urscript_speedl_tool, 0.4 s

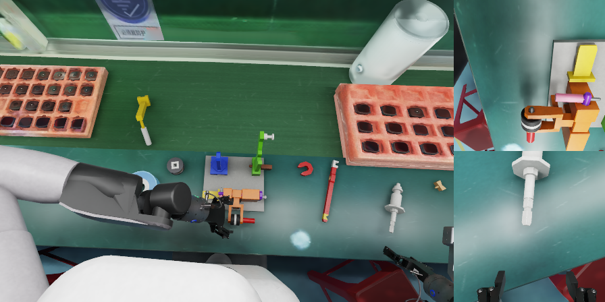R 509 762 -60, 11 93 36, 92 4 -40, 69. L 5 691 45, 50 87 -5, 4 3 100, 69. Camera 841, 0 94 33, 100 0 0

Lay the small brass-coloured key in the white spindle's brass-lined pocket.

speedl(in_tool([0.043, -0.012, 0.065, 0.92, 0.35, 0.80]), a=5) # right
rq_move(0) # right
speedl(in_tool([0.000, 0.000, 0.000, 0.00, 0.00, 0.00]), a=5) # left
rq_move(1) # left
